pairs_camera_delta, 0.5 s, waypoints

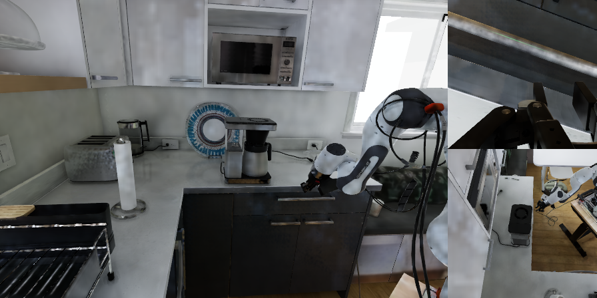R 441 214 1141, -4 63 78, -92 28 -27, 28. Camera 716, 3 -95 -30

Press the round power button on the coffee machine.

position x=-75 y=-34 z=-11 rotation rx=+5.8 ry=-30.3 rz=-18.4 grip=-1
